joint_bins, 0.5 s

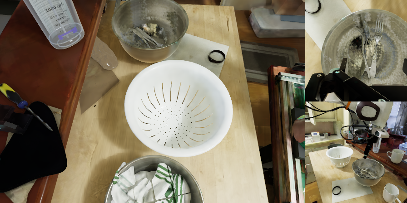R joints -13 19 -10 -92 8 101 20, 575 -201 240, -14 15 -98, 72 70 1, 88. Camera 465 303 579, 11 -44 -89, -97 -24 0

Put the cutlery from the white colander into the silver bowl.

128 128 127 128 128 128 128 255
